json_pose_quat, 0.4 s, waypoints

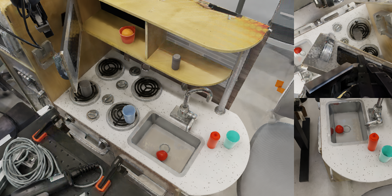R 468 210 408, 11 -2 -99, 38 93 2, 0. Camera 189 -356 896, 46 35 -82, 61 -79 0
{"arm": {"position": [0.468, 0.210, 0.408], "rotation": [0.054, 0.193, 0.980, 0.000], "gripper": 0.000}}

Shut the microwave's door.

{"arm": {"position": [0.503, 0.160, 0.392], "rotation": [0.085, 0.149, 0.985, -0.009]}}
